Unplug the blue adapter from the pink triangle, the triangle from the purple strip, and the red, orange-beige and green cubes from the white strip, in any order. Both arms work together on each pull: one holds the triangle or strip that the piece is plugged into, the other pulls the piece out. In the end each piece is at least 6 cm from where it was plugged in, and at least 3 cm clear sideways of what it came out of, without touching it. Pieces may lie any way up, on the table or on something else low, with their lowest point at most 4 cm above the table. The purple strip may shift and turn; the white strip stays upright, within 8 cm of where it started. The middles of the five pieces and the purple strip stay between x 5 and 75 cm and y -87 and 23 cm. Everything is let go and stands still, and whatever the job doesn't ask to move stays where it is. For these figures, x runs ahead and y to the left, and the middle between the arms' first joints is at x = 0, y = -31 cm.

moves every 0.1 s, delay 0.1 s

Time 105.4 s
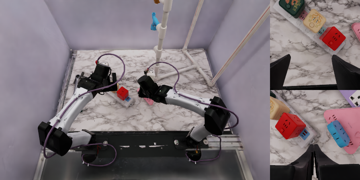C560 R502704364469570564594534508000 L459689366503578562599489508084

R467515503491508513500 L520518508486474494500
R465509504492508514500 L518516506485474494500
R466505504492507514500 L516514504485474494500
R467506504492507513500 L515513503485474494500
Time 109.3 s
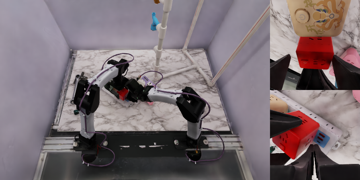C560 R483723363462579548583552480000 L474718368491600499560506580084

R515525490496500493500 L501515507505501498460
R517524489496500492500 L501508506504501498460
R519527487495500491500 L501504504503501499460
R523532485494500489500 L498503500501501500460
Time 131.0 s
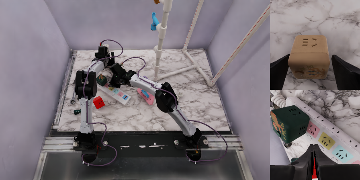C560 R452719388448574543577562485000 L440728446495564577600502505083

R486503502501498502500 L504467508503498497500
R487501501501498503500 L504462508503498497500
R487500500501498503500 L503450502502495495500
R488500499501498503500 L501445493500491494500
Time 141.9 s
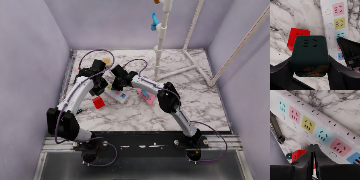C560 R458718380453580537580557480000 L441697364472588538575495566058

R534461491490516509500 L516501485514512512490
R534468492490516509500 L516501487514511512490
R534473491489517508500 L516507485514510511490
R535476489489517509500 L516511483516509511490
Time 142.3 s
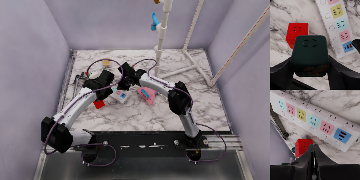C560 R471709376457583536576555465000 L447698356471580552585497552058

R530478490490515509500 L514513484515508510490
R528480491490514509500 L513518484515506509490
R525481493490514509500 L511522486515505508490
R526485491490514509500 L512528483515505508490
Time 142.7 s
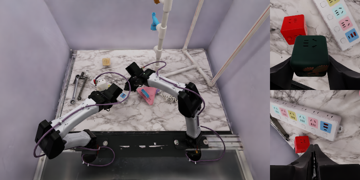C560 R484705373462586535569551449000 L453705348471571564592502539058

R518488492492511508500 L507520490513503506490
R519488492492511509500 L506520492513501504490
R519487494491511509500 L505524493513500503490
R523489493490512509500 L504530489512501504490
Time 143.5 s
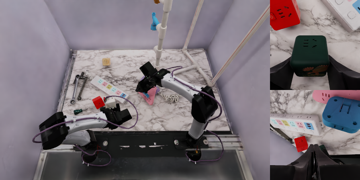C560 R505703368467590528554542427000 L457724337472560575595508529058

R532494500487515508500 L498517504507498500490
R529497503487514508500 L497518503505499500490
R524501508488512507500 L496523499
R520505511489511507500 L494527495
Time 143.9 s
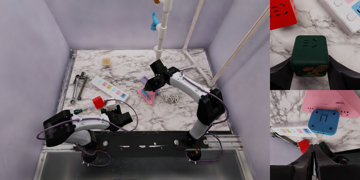C560 R515702370469592524544536418000 L458725340472553580595503531058

R512509511491509507500 L493528491495501503526
R506514512493507507500 L493528489493501503526
R501519511494505506500 L493526487491501502524
R498522511495504506500 L496514491494501501500
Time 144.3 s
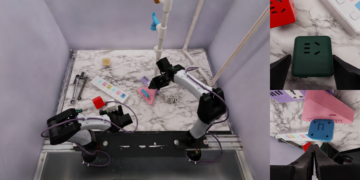C560 R522704373470593521537532413000 L457729340471552580595504532082

R496520511496504506500 L500494494495504500500
R493516513498503507500 L500479495495507501500
R492511512499503507500 L500474496495508502500
R492510511500502507500 L505467500494513504500
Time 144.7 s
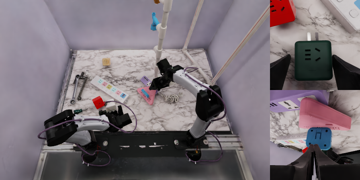C560 R524709374471594518535527411000 L459725339477554581596500528083

R492510510500502507500 L508468503492516507500
R493511510500502507500 L509468505492519508500
R493512510500502506500 L517469510492523508505
R493512510500502506500 L524474513491527508505
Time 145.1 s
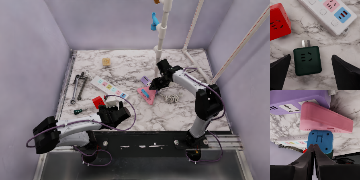C560 R524711375471594518535528410000 L462714342485555582598500518083

R492509509500502506500 L523484510492523507500
R492507508500502506500 L532489514493526505500
R493505508500502506500 L539492518493528503500
R493504507500502506500 L533495516494523502500
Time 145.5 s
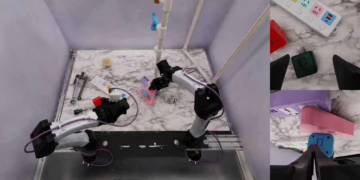C560 R523713375471594518535528410000 L466708346497560580600507498087

R493505507500502506500 L540496520495525500500
R493505507500502506500 L545497520495527499500
R494504506500501505500 L540498518496523498500
R495501505500501504500 L544498521497525497500
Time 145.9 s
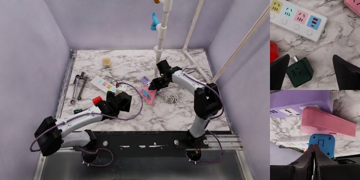C560 R523714376469593518534528410000 L474708351510565575597509479087

R496498503500501503500 L547498522497527496500
R498498501 L540497519498522496500
R499499500 L542497520498522496500
L544497519498523496500
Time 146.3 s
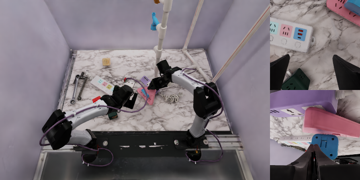C560 R522714377466592518532530410000 L483710357522569569592508462087

L547498523498524496500
L547500525498524496500
L544500521498523496500
L543499520498522495500
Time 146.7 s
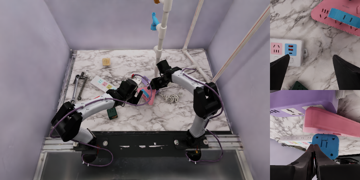C560 R521714377466592518532530410000 L492711364533572561584507447087

L540499518499520495500
L537500516499519495500
L533501514499517496500
L531500513499515496500
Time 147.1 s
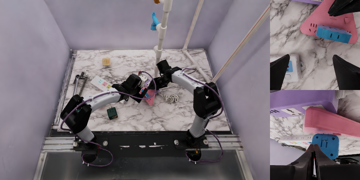C560 R521714377466592518532530410000 L501712369542574553575504434087

L524498509500512495500
L521499507499510496500
L518500505499509496500
L519500506499508496500
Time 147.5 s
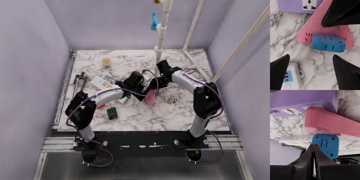C560 R521714377466592518532530410000 L506712372547573549570503429087

L517502504499508497500
L516502505499508497500
L516501506499507497500
L516500506499507496500
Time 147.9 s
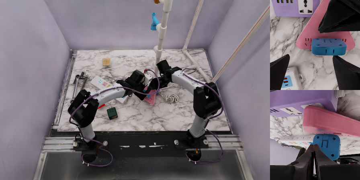C560 R521714377466592518532529410000 L508713373548574547568503426087

L516500507500507496500
L514500505500506496500
L513499504500505496500
L511499503500504496500
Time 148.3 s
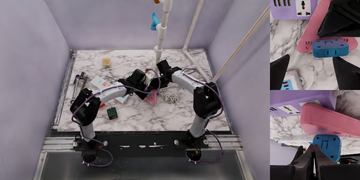C560 R522714377466592518532529410000 L509714374549575545566502425087

L511497503500504496500
L511497503500504496500
L511497503500504496500
L509498502500504497500
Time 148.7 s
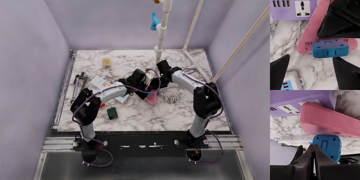C560 R522714377466592518532529410000 L510714374550574544565501424087

L507499502501503497500
L505498502
L504498502
L502498501
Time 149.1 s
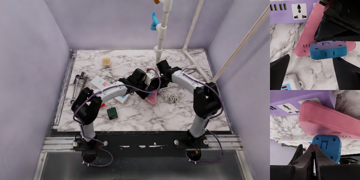C560 R522714377466592518532529410000 L512714375553573543563500422087

hold
hold
hold
L498502499
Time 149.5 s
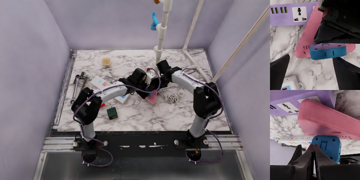C560 R522714377466592518532529410000 L512713375554572543562500422087

L498502499
L498502499
L498502499
L498502499
L498502499
L498502499
L498502499
L499502499
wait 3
L498494497500498500500
L496488495
L499479490501495500500
L502471484501493499500
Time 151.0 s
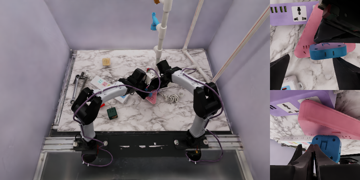C560 R522714377466592518532529410000 L512713375553573543563500422087

L505470485501492498500
L508473486501493497500
L506481492501494498500
L506484495501494498500
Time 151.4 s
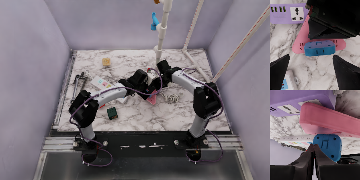C560 R522714377466592518532529410000 L514709371552572546566500425087

L507484496501495498500
L507484496501496498500
L508483496501496498500
L508482496502496498500
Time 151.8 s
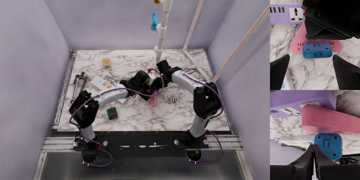C560 R522714377466592518532529410000 L514709370551572548569500427087

L507483497502497498500
L506484498501498498500
L504484499
L504484500
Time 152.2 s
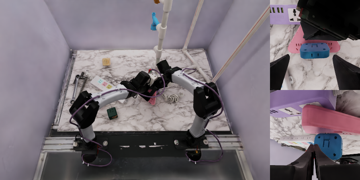C560 R522714377466592518532529410000 L515708369550571549570500428087

L503485500
L503485500
L503487499
L501491498
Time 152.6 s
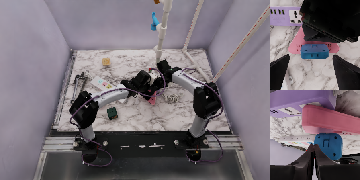C560 R522714377466592518532529410000 L516706370550571550570500429087

L500494498
L500497499
hold
hold
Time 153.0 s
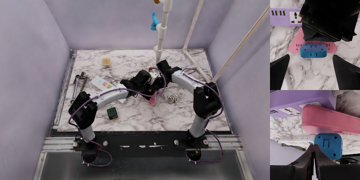C560 R522714377466592518532529410000 L516704369551570550571500429087

hold
R506508500500499504500 L503511501501499500500
R512516500499497507500 L506522502
R512521500499497507500 L509532504501498500500
R507519502501497506500 L510545505
R501515501501497503500 L507550506
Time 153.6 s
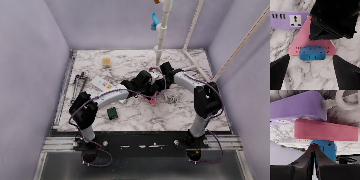C560 R526718376463592515530527409000 L518705370551568552571500430087

R500515498500497500500 L505549505498499502500
R503517495498498497500 L503535504499499502460
R506519494496498496500 L502524503500499501460
R508522492495499494500 L501519502500499501460
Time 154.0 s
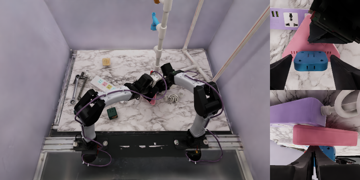C560 R526720376462591515531528409000 L520714371550569552572500431065

R510525490494499493500 L500518501500500501460
R512527489494499492500 L503511503500500501460
R514530487493499491500 L506504505500500501460
R515532486492499490500 L507490506
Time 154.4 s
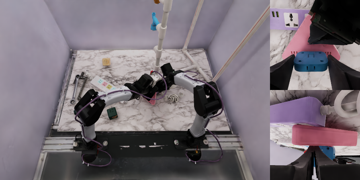C560 R526720376462591515531528409000 L520714371550569552572500431065

R517533485492500489500 L507479506
R517533485491500489500 L507477506
R518535484491500489500 L505470503
R519536485491500488500 L503466502502500497490
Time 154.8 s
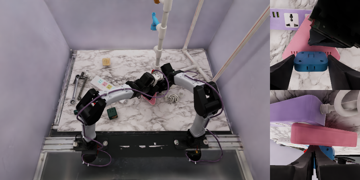C560 R525720376460591514531528409000 L520713372547572550572501431065

R521537484491500487500 L503462501503500497490
R522538485491501486500 L503460501503500496490
R523539485491501485500 L504461501504500495490
R524540486492501484500 L505459502504500494490
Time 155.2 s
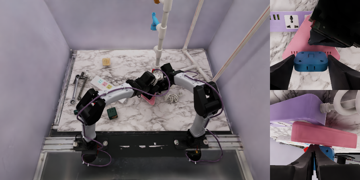C560 R524719375458590513531528409000 L519711371545575549572502431065

R525540486492501484500 L505457502505500494490
R525540487492501484500 L504455501505500494490
R525540487492501483500 L504453501505501493490
R526541487492501483500 L505452501506501493490
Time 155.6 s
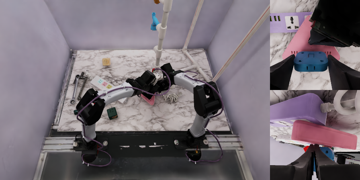C560 R524719375457589513531528409000 L519710371544576548573502431065

R526541487492502483500 L505452501506501492490
R526540488493501483500 L504456501506501492490
R525536489494502484500 L502475500503500496490
R525536489494502484500 L500492498
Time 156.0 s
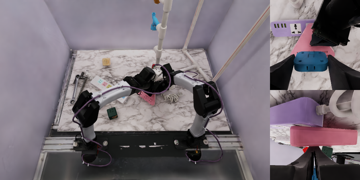C560 R524720374458590512532526409000 L520699371549570552572501431065

R525536489494502484500 L500498499
R525536489494502484500 L500498499
R525536489494502484500 L500498500
R525536489494502484500
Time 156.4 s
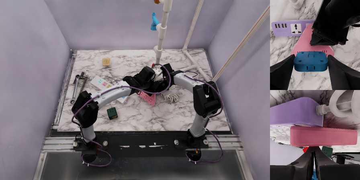C560 R524720374458590512532526409000 L520698371549570552573501431065

R525536489494502484500
R525536489494502484500
R525536489494502484500
R519525492495501488500 L492500510501495499490
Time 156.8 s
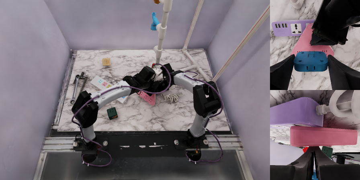C560 R524720374458590512532526409000 L520698371549570552573501431065

R513514494497501492500 L483500520501489499490
R509506496498501494500 L474500532502483499490
R505498499500500497500 L466500540503479499490
R502493500500500499500 L466499541503479499490
R504481496505501498540 L467500542503479499490
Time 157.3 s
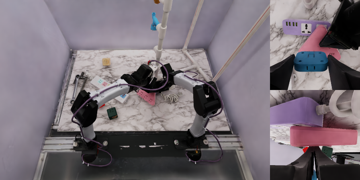C560 R524720374458590511532526409000 L512698379540569560582501443065

R505469491510501497540 L469500542503479499490
R506460489514501497540 L470502541503480499490
R505463485516502497521 L467507541503479500490
R502473483516502496517 L465510541502479500490
